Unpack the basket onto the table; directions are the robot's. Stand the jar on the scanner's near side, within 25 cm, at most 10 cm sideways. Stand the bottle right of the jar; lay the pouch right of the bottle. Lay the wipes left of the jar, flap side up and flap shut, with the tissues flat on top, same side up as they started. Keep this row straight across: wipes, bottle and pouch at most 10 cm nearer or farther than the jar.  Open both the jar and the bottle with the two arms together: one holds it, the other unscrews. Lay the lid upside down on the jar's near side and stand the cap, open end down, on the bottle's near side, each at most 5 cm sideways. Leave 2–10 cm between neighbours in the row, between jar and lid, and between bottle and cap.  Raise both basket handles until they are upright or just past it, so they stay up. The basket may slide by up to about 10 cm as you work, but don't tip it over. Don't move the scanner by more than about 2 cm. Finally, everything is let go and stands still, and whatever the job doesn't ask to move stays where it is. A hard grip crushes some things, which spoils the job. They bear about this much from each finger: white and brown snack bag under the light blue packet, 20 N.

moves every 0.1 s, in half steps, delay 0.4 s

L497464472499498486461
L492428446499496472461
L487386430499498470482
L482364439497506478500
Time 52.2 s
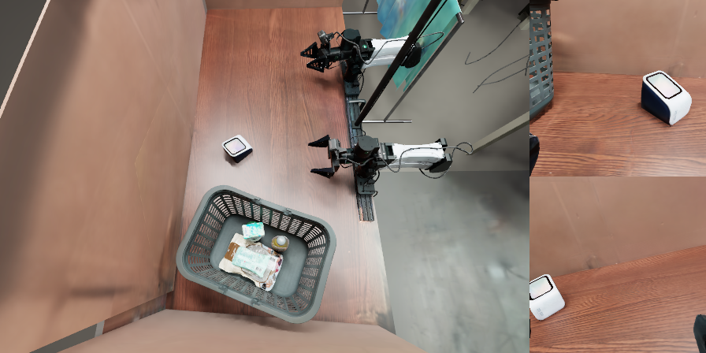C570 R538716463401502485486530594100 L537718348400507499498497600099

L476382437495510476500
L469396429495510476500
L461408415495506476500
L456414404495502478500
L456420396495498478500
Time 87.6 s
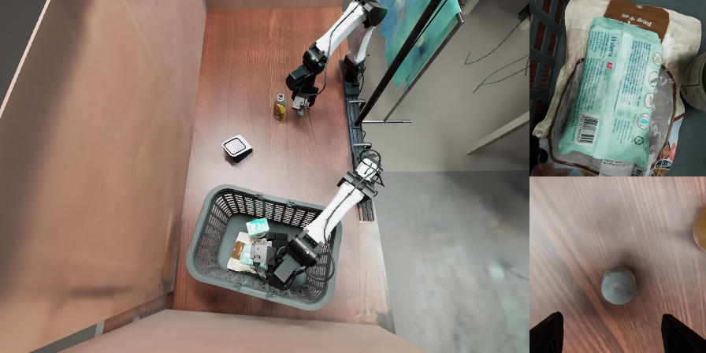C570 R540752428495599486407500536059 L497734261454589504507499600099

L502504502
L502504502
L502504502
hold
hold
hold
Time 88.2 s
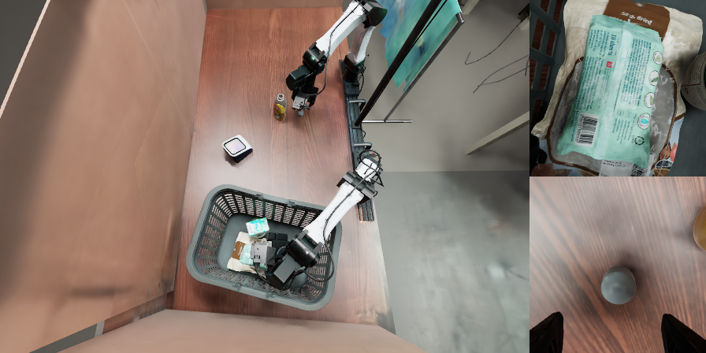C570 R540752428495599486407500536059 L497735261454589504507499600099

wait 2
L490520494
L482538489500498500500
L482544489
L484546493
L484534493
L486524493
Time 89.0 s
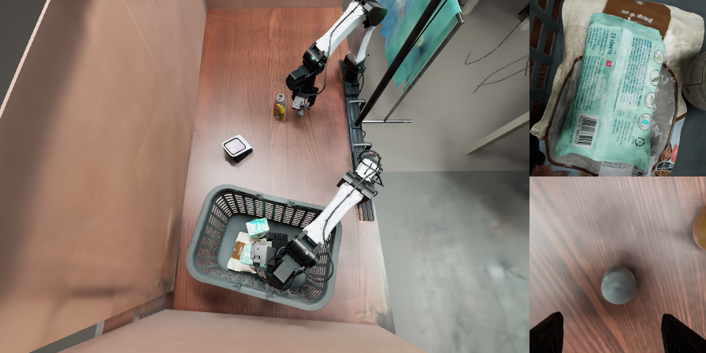C570 R540752428495599486407500536059 L496737260454589504507499600099

L492520498
L496524500
L496524502
L496524502
L498524502
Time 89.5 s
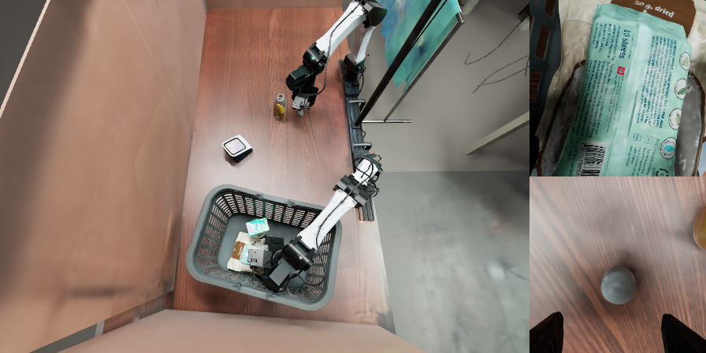C570 R540752428495599486407500536059 L494745259454589504507499600099

L498524502
L498520502
L498516502
L500514502
L500512502
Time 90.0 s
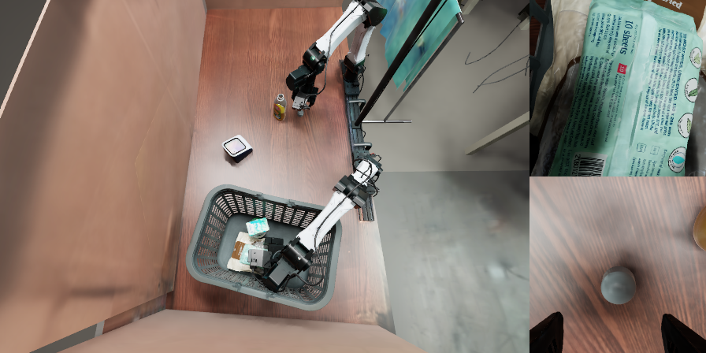C570 R540752428495599486407500536059 L494749259454589504507499600099

L500512502
L500512502
L500512502
L500510502
L500510502
L500508502
L500508502
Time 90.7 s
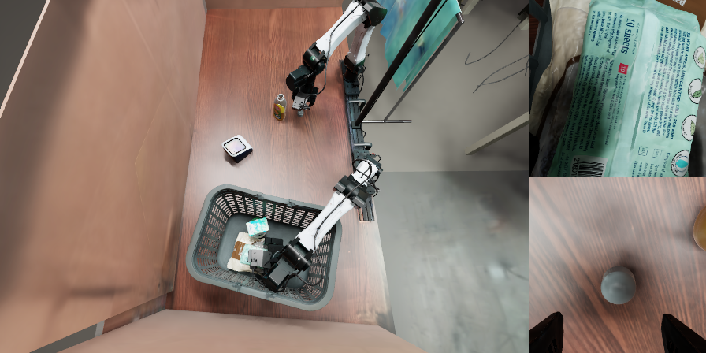C570 R540752428495599486407500536059 L494749259454588504507499600099

L500506502
L500506502
hold
hold
hold
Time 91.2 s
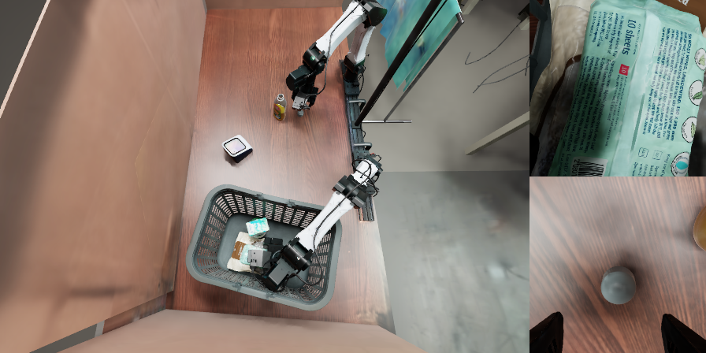C570 R540752428495599486407500536059 L493750259454589504506499600099

hold
L500500502500500500495
L500500502500500500495
L500500502500500500493
L500500502502500500493
L500500502502500500493
L500498502502500500493
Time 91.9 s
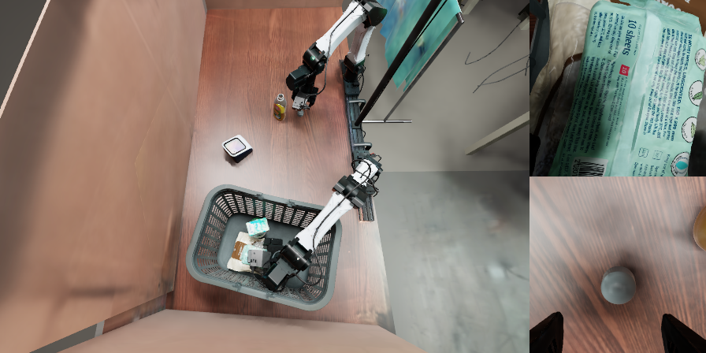C570 R540752428495599486407500536059 L493750259454589504506499600095

L500498502500500500493
L498498500500500500493
L500498502500500500493
L500498500500500500493
L500498500500500500493
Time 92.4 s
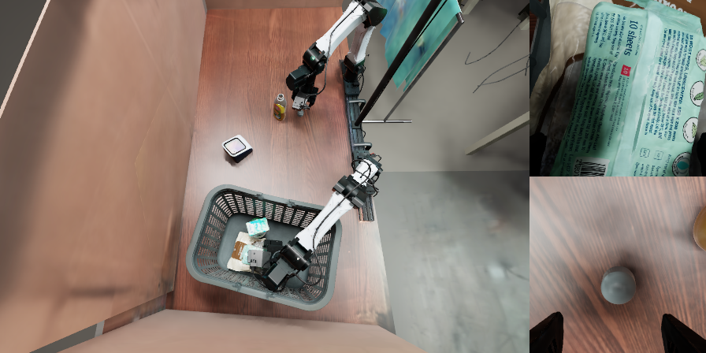C570 R540752428495599486407500536059 L493751259454589503506499600082

L500498500500500500493
L500498500500500500493
L500498500500500500495
L500498500500500500495
L500460500500498506507
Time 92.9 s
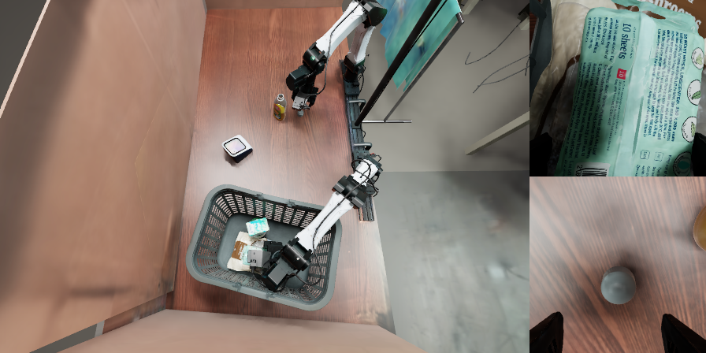C570 R540752428495599486407500536059 L493751259454589504505499600075

L500422500500496512500
L504378504499486518500
L506334502493474526500
L510292504489462532500
L512266504485456537500
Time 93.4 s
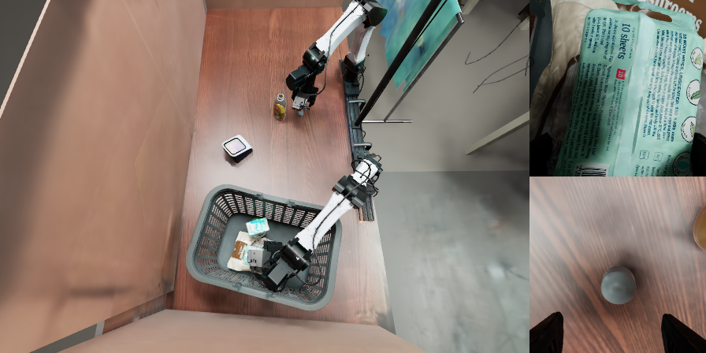C570 R540752428495599486407500536059 L494751260455589505505497600075

L517268513483454537500
L523288525485454533500
L528310545487458529500
L530320557487460529500
R494464494490516498540 L535336575491470528500
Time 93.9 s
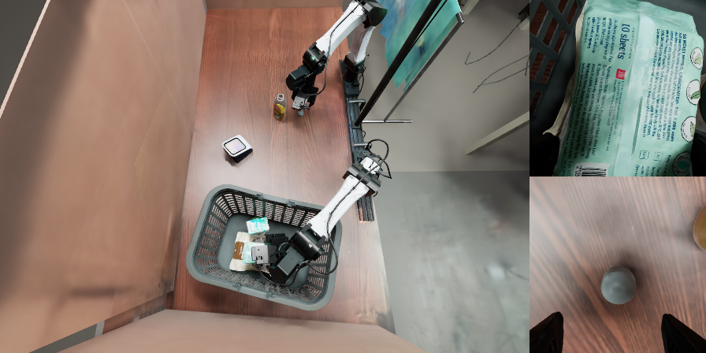C570 R540752428495599486407500536059 L497725263446584495485497599075

R489428486478532499540 L537346587495480528500
R477394473466546501518 L540374605503494528500
R462364457456552508500 L541400621509506526500
R462360453454556506500 L539424637517518525500
R468366457454556502500 L536432647521526525500
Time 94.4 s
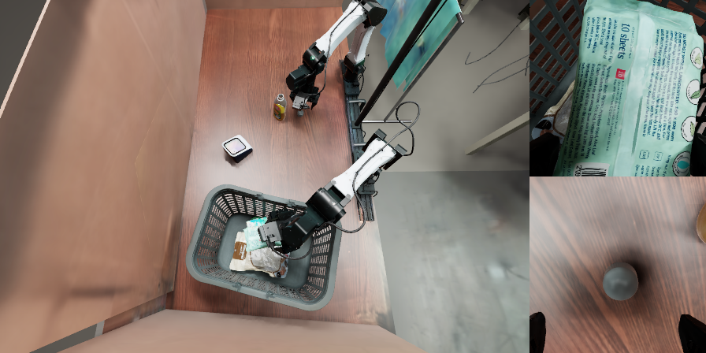C570 R542751430499599488409504541099 L501699278438577483467495594075

R470374457452554496500 L534438653527528527500
R470378457450552496500 L532440655531530529500
R468386457446546492500 L530446653537526527500
R472392457446542490500 L528450651541524524500
R470400455441536486500 L524456647549518522500
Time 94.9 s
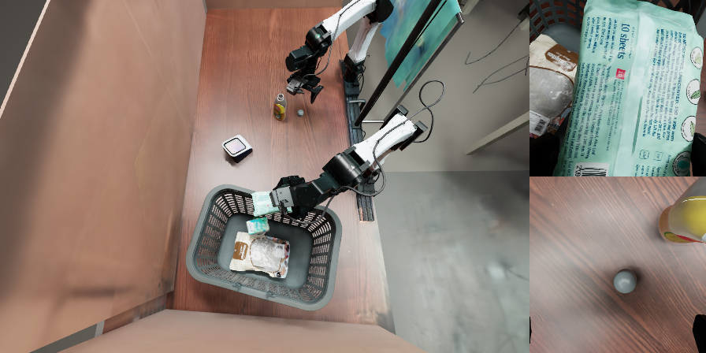C570 R536730425490594469428515567099 L507692305432573500478479595075

R470404451439532486500 L521460643553514522500
R466412449435528484500 L521468639561510516500
R468420449433524483500 L521472637566506512500
R468428451431520479500 L521476635572504507500
R474442453431516473500 L525480633576502501500
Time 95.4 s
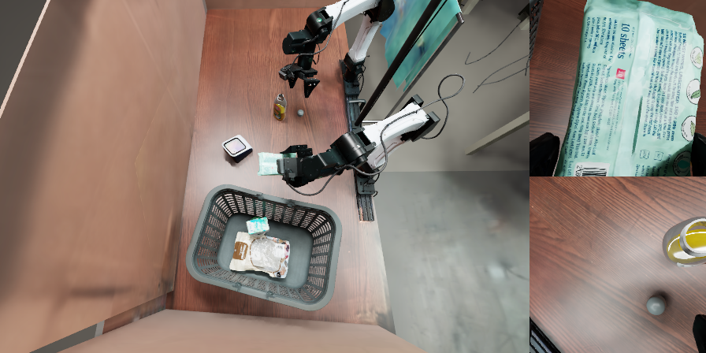C570 R529716420485583447451541577099 L510691335429563531494451587075

R482458455431512467500 L527484629580502497500
R486470456432510461500 L527486627580502493500
R488472460434510456500 L529492623582502489500
R489472462436510454500 L527494619581500485500
R489476466436508450500 L522498611579498483500
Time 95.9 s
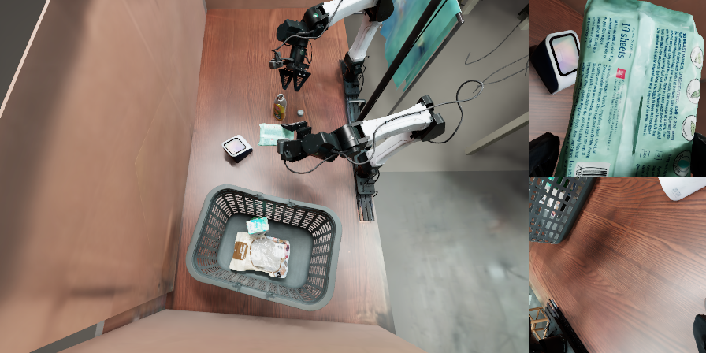C570 R519704412477556420464571560099 L510694363428540557503420560075

R489482468438508446500 L514500604579496479500
R487490470440506440500 L502502556555492478500
R485494469442506438500 L494504510533486479500
R493508478462502443500 L491478482516484495500
R503518482482498451500 L493462482510488508500
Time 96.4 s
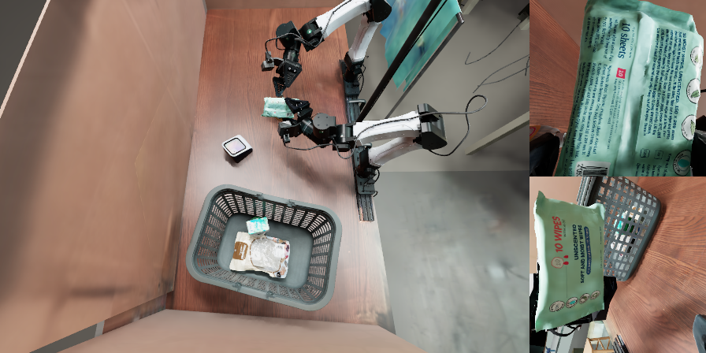C570 R511696405474518405473593525099 L515695393436506577507401514075

R506510488493498470500 L497464486506492510500
R506498490496498488500 L500464488504494512500
R506500490498498494500 L500468488502494512500
R506500490 L502472490500496510500
R504500490 L502482494500498506500
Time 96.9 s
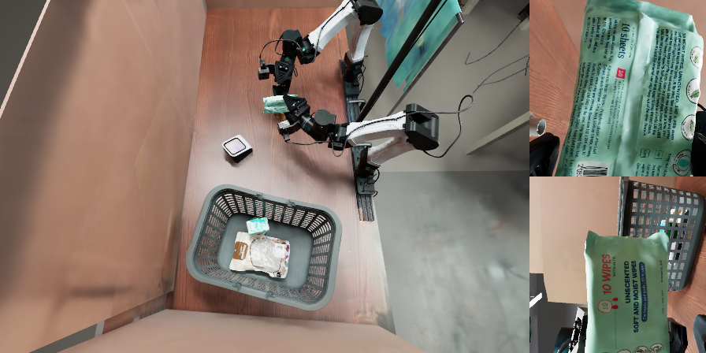C570 R508695403473501404497600502099 L515699396434506575492400501075

R502500494 L502492498
hold
hold
hold
R489496478498500504500
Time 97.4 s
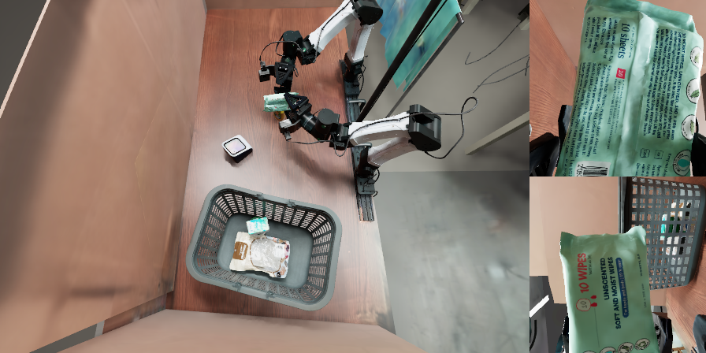C570 R509695402474501404500600501099 L515696395432502573496400499075

R483490463498500508500
R480488459498500506500
R477472465496502510500
R477464469496504512500
R479468471496504510500
R483470479498502508500
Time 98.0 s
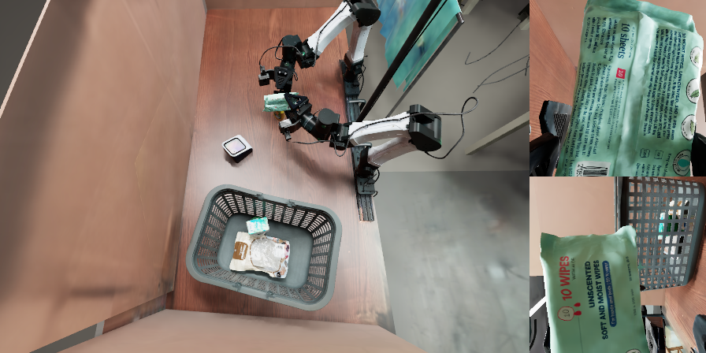C570 R508698397475501403501600501099 L515696395432502573497400499075

R483472483498502508500
R483472483498502508500
R485476481498502508500
R485478481498500506500
R485476481498500506500
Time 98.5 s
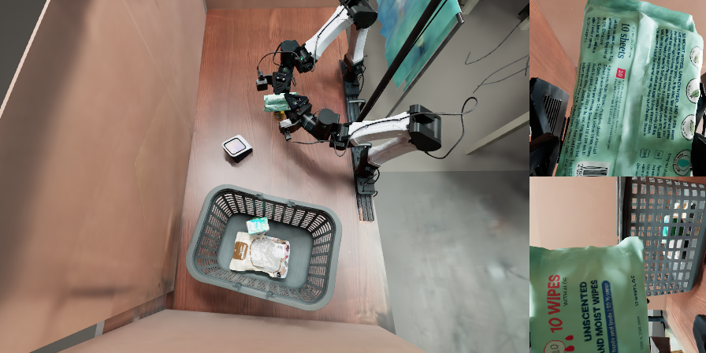C570 R506697392474500404499600501099 L515696395432502573497400500075

R487476486498500506500
R492476490498502508500
R492476494498502506500
R492476496498500506500
R492476498498500506500
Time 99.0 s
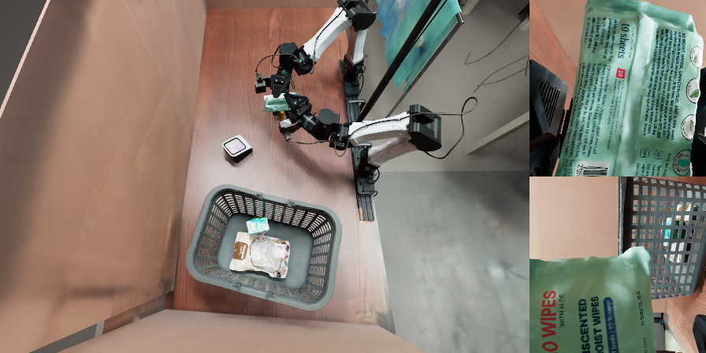C570 R505696389474500403499600500099 L515696395432502573497400500075

R492476498498500506495
R494480498498500506495
R496488500500500504493
R498494500500500502493
R498498500500500502493
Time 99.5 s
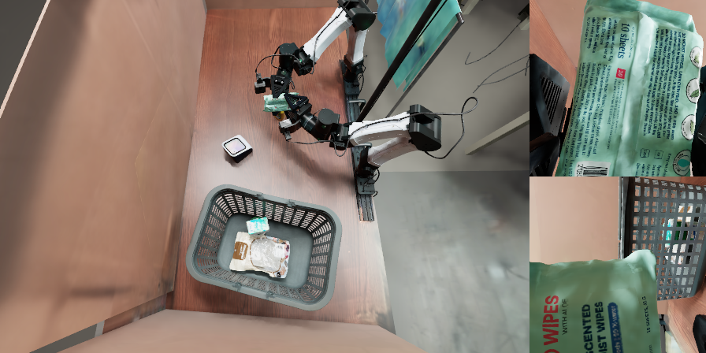C570 R504695388473499404498600500097 L515696395432502573497400500075

R500498502500500502493
R500498502500500502493
R500498500500500502493
R500498502500500502493
R500498502500500500493
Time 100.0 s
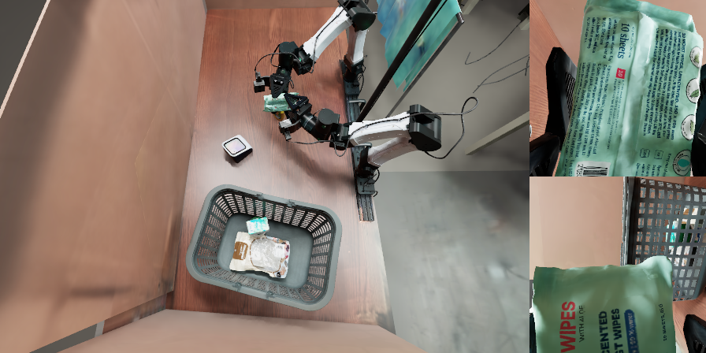C570 R504694388473499404497600500084 L515696395432502573497400500075

R500498500500500500493
R500498500500500500493
R500500500500500500493
R500500500500500500495
R500500500500500500495
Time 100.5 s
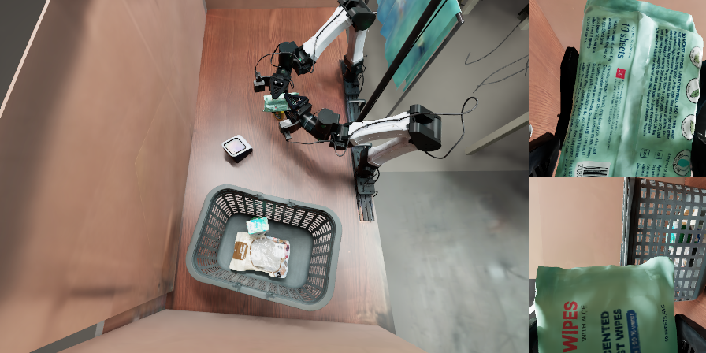C570 R504694388473499404496600500072 L515696395432502573497400500075

R500500500500500500507
hold
hold
hold
L500498500500500502525
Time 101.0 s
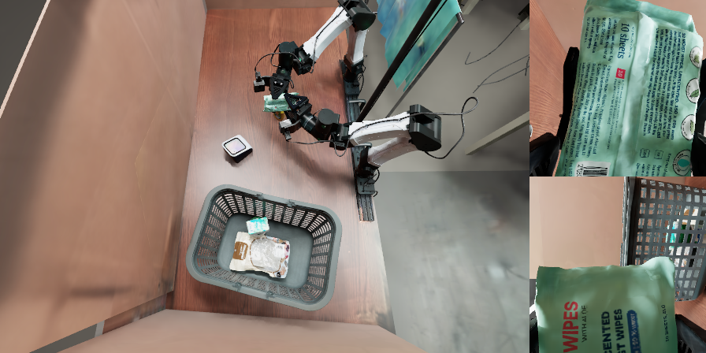C570 R504694388473499404496600500071 L515696395432502573497400500075

L498498500500500502524
L498498500500500502513
hold
hold
hold
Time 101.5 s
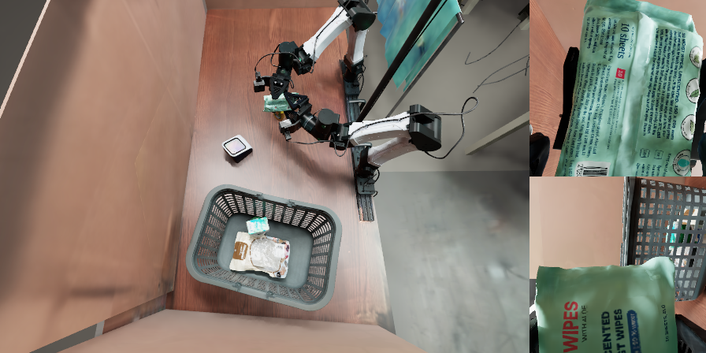C570 R504694388473499404496600500071 L515696395432502573497400500098

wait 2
L523502471498500498500
L548502440494500498500
R504512512502500500500 L553496418480502499495
R507524522506500502500 L547504416464506499495
R510546510524504503500 L529498417450512502493
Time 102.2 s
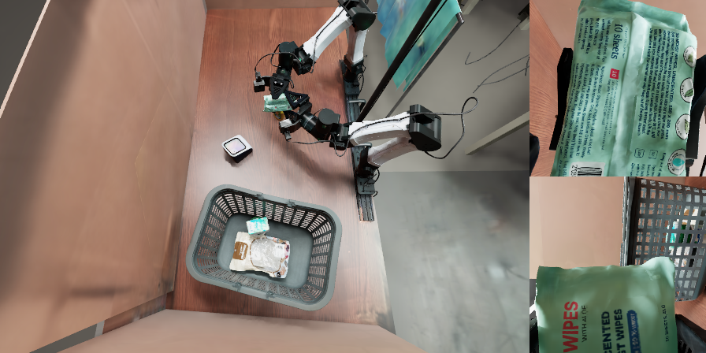C570 R504694388473499404496600500071 L515695393431502572497400500098

R512566500542508504500 L517468417438516512493
R513556485555508516500 L511454418433520521493
R509524474557508534500 L505456416427522525493
R503500462558506544500 L499468412425522525493
R497502464560506546500 L494472406423520523500
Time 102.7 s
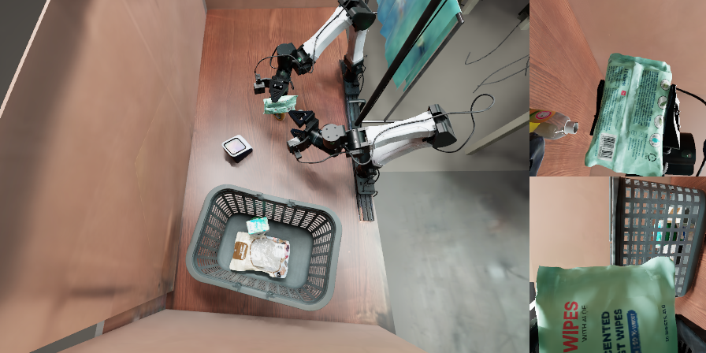C570 R504705389473514405505599513071 L520696370428526565483404520089

R489514468564508542500 L492476402421520521500
R485528471565510536500 L490480398421516517500
R481546471567512531500 L484488393422514513500
R481566473571514525500 L482494387424510507500
R481572477571516523500 L475502381430508501500
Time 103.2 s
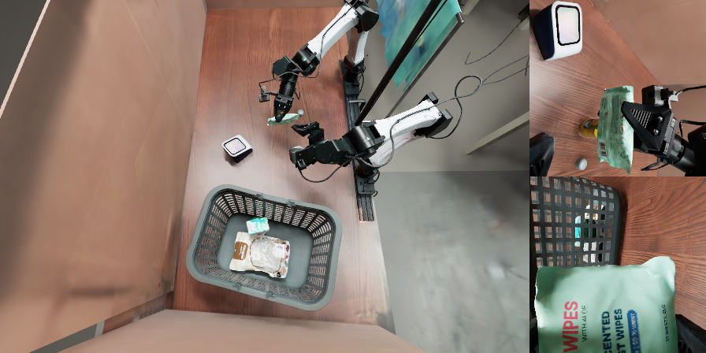C570 R508716382469551420498584554071 L521688349431550552487420559081

R479564477571516525500 L471506379436508496500
R479560479569518523500 L461512377444506492500
R479558479569518523500 L455518376450506490500
R477568475561516522500 L447522374456504490500
R477576471555516520500 L443526372461504487500
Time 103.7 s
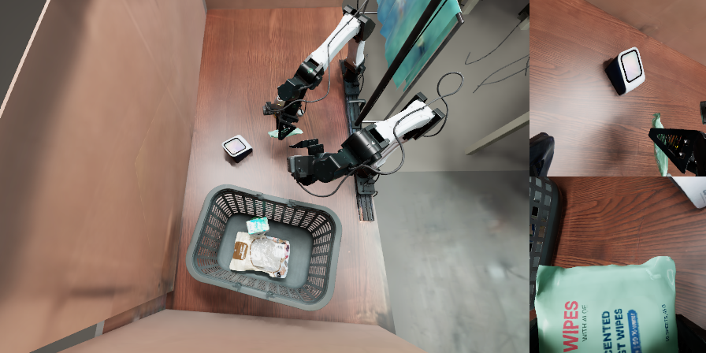C570 R509728373461578451492550586071 L515684325429565528493454589081

R481592469545516516500 L441534380469504485500
R483600463535516513500 L440542386473504483500
R487594470522514509500 L444558406479506481500
R489582478514512507500 L447568422485508479500
R492562492508510508500 L456584448491510476500
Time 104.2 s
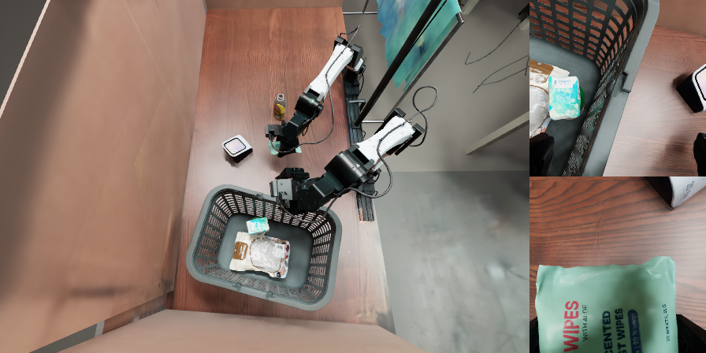C570 R508744365454588488493510599071 L503685298432573508492483598081

R494550498504508508500 L461594461495512476500
R496532500500508506500 L470612489503514472500
R502524508504506504500 L472622509509516470500
R509528514506506500500 L475634525513518465500
R509528514506506500500 L473638539515520465500
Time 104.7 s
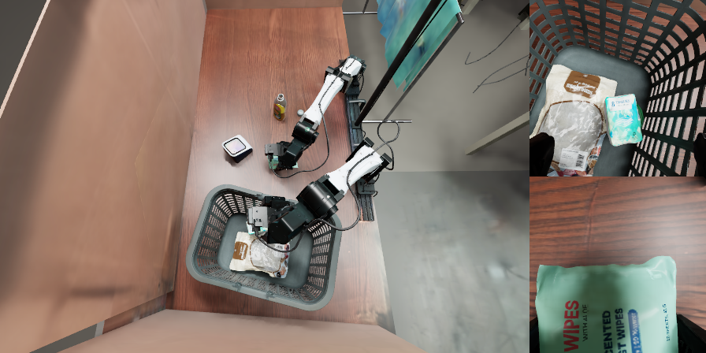C570 R507761360451587498496500600071 L492697282442581502495494600081

R509528514508506500528 L479598533511514478500
R509526514506504500528 L491556524508508488500
R508524512506504500515 L499518516504504494500
R508518510 L501514516506504494500
R502504502 L501512516506502494500
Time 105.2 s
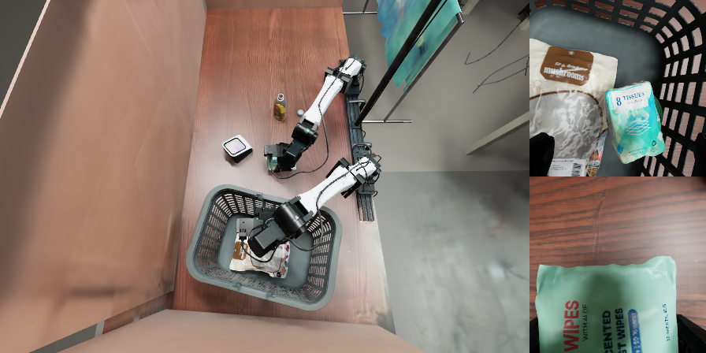C570 R506761359450586498497501600085 L487720283460591512503488599081

R502504502 L497518514506502496500
R500504502 L499524514506502494500
L501520514506502494500
R512470504 L498510510
R524436505500498502500 L500508506
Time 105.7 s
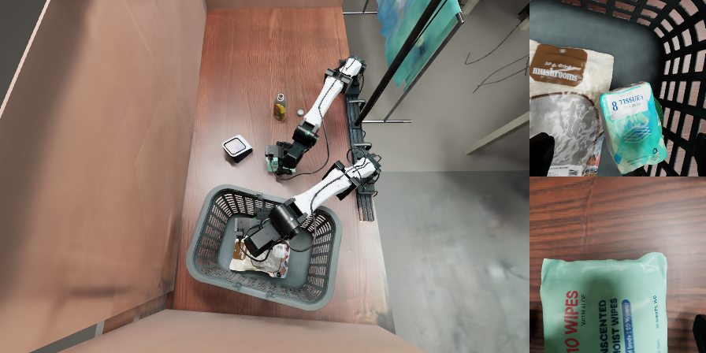C570 R507763360450586500499499600099 L487720283460591512504488599081

R535416515497492514500
R541394526491488526500 L500492500
R546388548488482540500 L500492500
R545396568488478550500 L498492500
R547424590496476552495 L500496500
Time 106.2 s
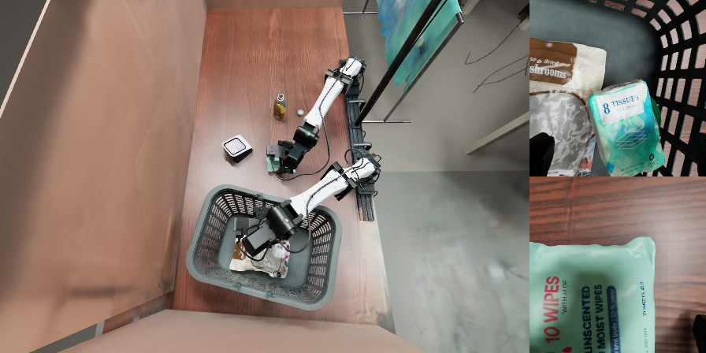C570 R511765364451587504498494600099 L487724285463592515504486599081

R550448602502474552495
R548466604504474554493
R548476606504476554500
R546486606504476554500
R548496608506478552500
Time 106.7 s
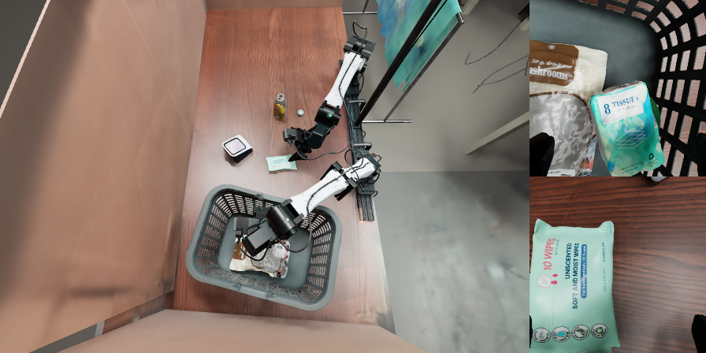C570 R522754376427567486486505599095 L487723285462592514504486599081

R531498575513484534500
R515500537523490515500 L500494500
R502494506514494507500 L500494500
R500490498506494506500 L498492498
R502490498502496504500 L500492498
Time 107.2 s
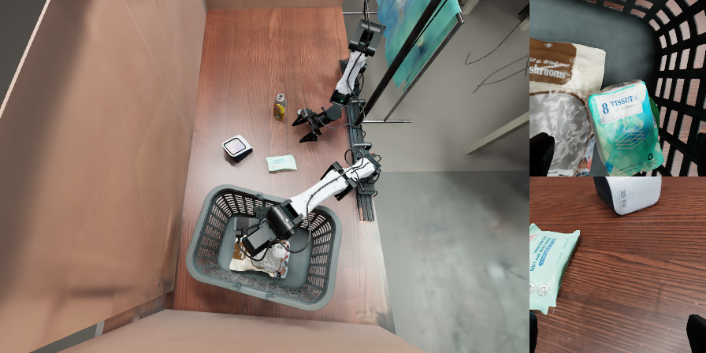C570 R531753397411537472472505596091 L487724285463592515504485599081

R502492498 L498488498
R502492498 L498494498
R500492496 L498494498
R500492496 L498494498
R500492496
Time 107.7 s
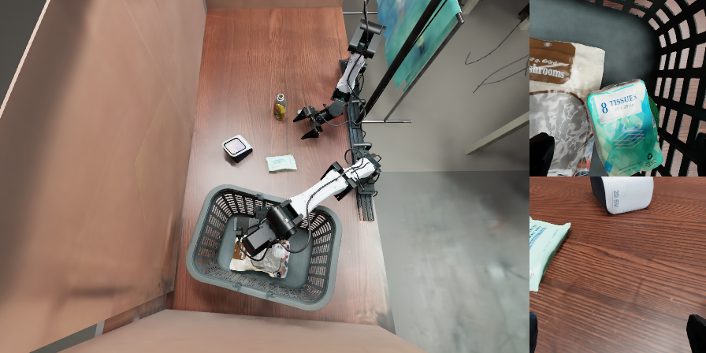C570 R532754398411537472470498595091 L487724285463592515504485599081

R500492496 L502510500
R500494496 L502510500
R500494496 L502510500
R500494496 L502510500
R500494498 L502510500
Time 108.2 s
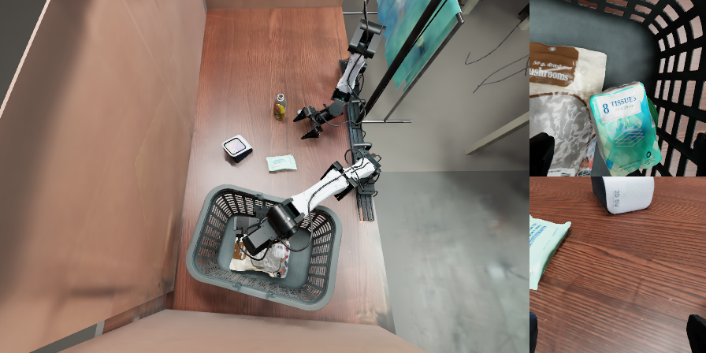C570 R532754398411536472469497595091 L487722285462591514505487599081

R500494498 L502510500
L500506500
hold
L498494498
L498494498
L498494498
L498494498
hold
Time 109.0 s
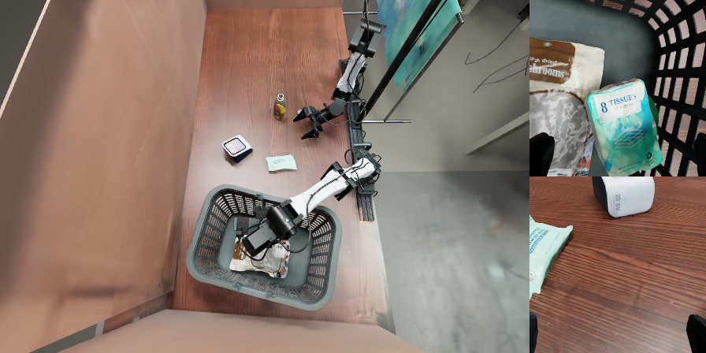C570 R532753397411536471469498595091 L487723285463592515504485599081

hold
L502504500
L500506502
L502508502
L494530502502494494500
L490548504502490492500
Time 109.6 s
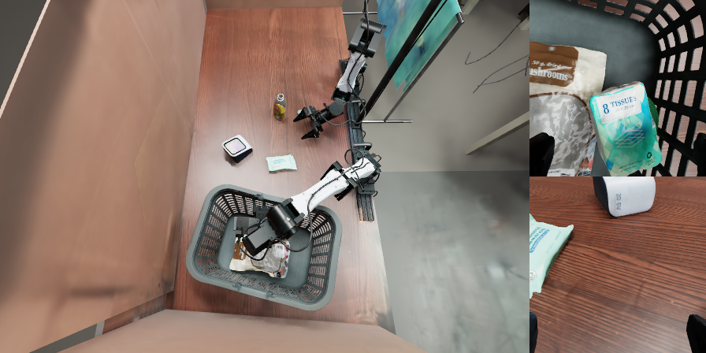C570 R532753397411536471469498595091 L487722285462591514505486599081

L490542508500490492500
L498526512498492492500
L496504506494492496500
L498496502494494498500
L498488500492496500500
L500490500492498502500
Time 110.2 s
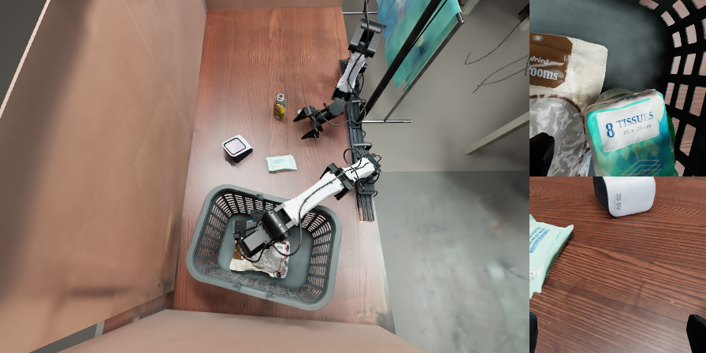C570 R532753397411536471469498595091 L485734286467593516500482598081

L500492502494498500500
L502488502494500500500
L500484500492500502500
L500490502492500502500
L502490502492500500500
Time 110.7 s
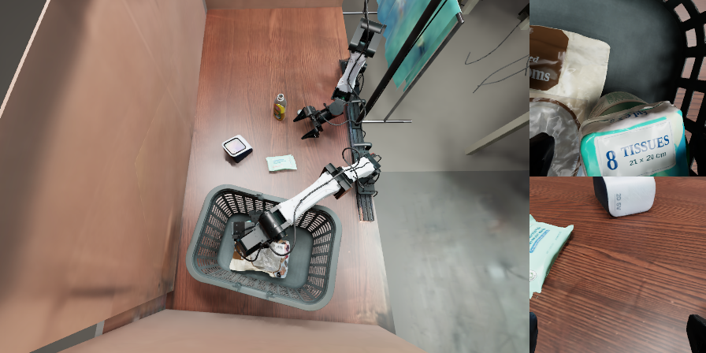C570 R532753397411536471469498595091 L485739286469594516496482598081

L502490502494500500500
L502490500494500500500
L502490500494500500500
L502490500494500500500
L502490500494500500500
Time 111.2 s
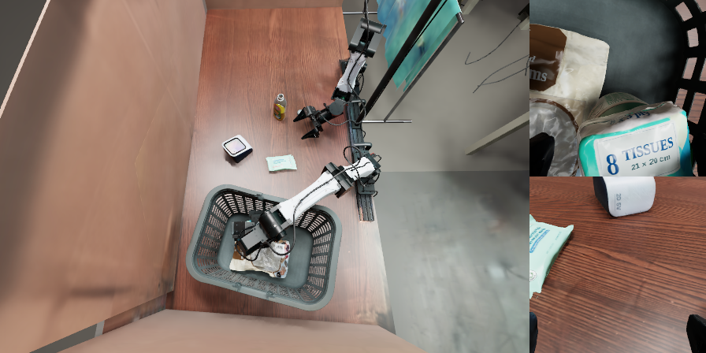C570 R532753397411536471469498595091 L484739286469594515497483598081

L502490500494500500500
L502490500
L502492498
L502492498
L500492500
L500494500
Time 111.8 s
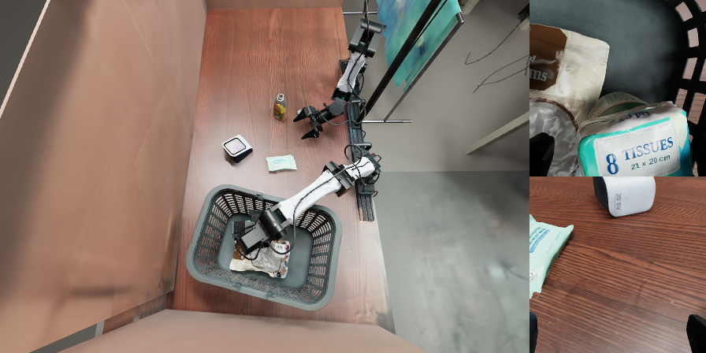C570 R532753397411536471469498595091 L485739286469594513496485599081

L500494500
L500494500
L498494500
L498494500
L498494500
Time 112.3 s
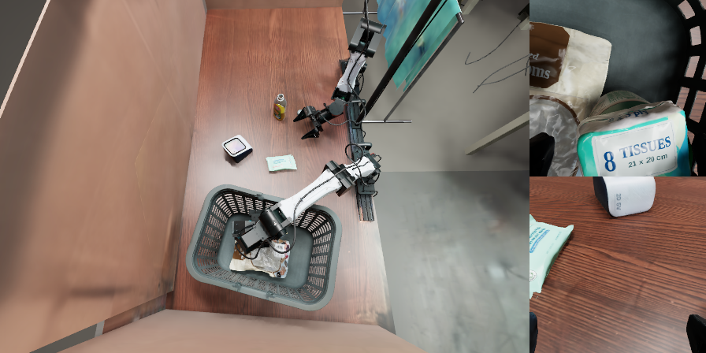C570 R532753397411536471469498595091 L485739286469594513496486599081

L498494500
L498494500
L498494500
L498494500
L498494500
L498496500
L498496500
L498496500
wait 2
L498496500500502500495
L498498500500502500495
L498502500500500500493
L502512502502500498493
L504514502502500496493
L504514502502500496493
L504512502502500496493
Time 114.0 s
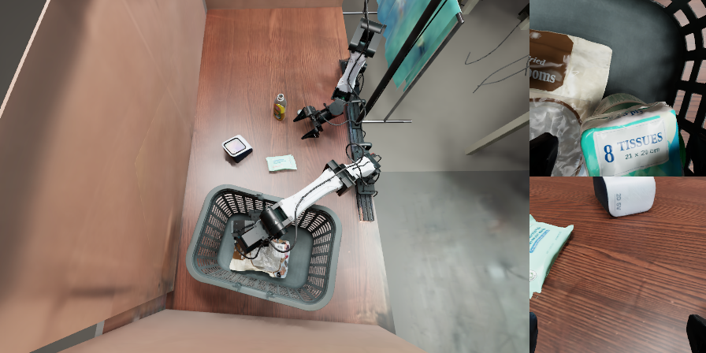C570 R532753397411536471469498595091 L484736286467594512497486599074

L504512502502500496493
L504512500500500498493
L502512500500500498493
L504512502502500496493
L504510502502500496493
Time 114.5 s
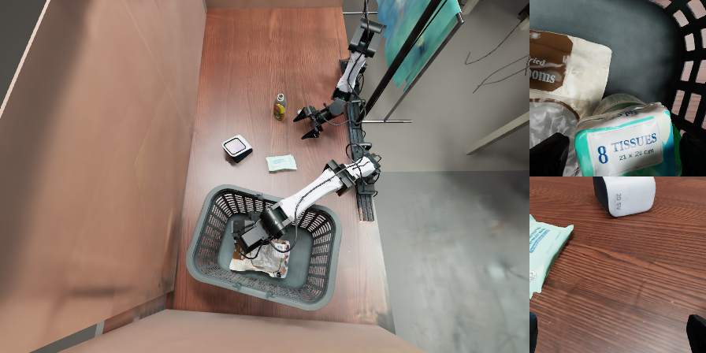C570 R532753397411536471469498595091 L484736286467594512497486599061

L502510500500500498493
L502510500500500498493
L504510502502500496495
L504510502502500496495
L502470498498498504507
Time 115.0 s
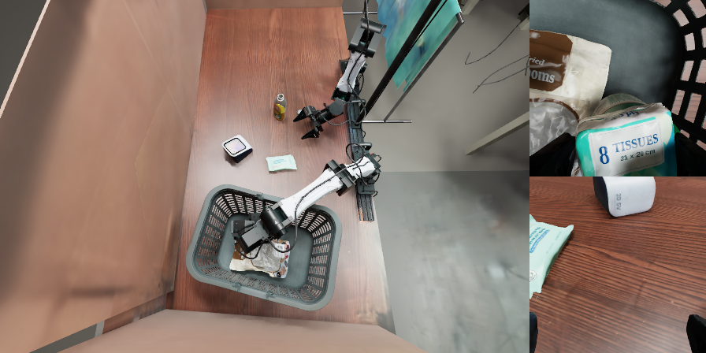C570 R532753397411536471469498595091 L484737286467594512497486599054

L502432494498498512500
L509386484491494520500
L505342470483490531500
L511306464477486539500
L515284461474484543500
